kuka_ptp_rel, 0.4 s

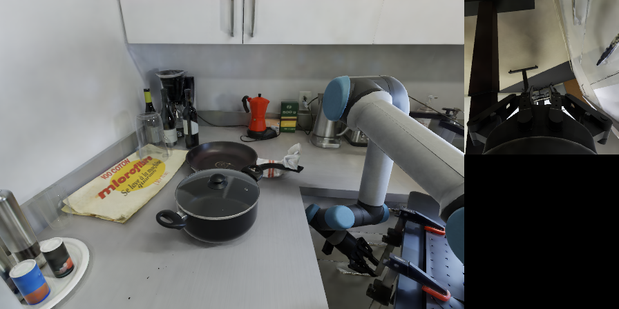R joints -221 -15 112 -141 -131 -17, 208 -216 196, -84 -14 -52, 3 -97 22, 37. Camera 276 529 921, 55 -70 -45, -79 -62 0

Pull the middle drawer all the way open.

PTP_REL {A1 0.19, A2 3.46, A3 -2.60, A4 -1.79, A5 -3.15, A6 1.07}
